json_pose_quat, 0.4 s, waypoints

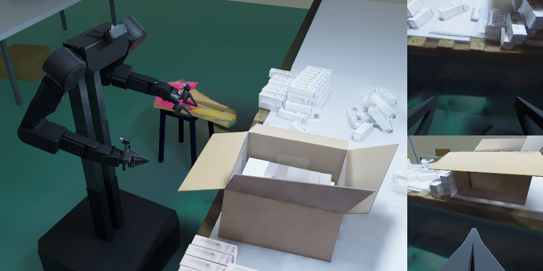R 349 -74 163, 90 42 -14, 42 -91 -1, 0. L 320 385 162, 82 20 -54, 23 -97 0, 99. Base. Camera 1229 -1220 1266, -38 73 -56, 89 47 0
{"right": {"position": [0.349, -0.074, 0.163], "rotation": [0.145, -0.738, -0.163, -0.638], "gripper": 0.000}, "left": {"position": [0.320, 0.385, 0.162], "rotation": [0.057, -0.871, -0.101, -0.478], "gripper": 0.099}, "base": [0.000, 0.000, 0.000]}

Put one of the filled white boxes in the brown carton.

{"right": {"position": [0.350, -0.074, 0.163], "rotation": [0.144, -0.738, -0.162, -0.639]}, "left": {"position": [0.321, 0.385, 0.162], "rotation": [0.060, -0.871, -0.103, -0.476]}, "base": [0.019, -0.006, -0.008]}
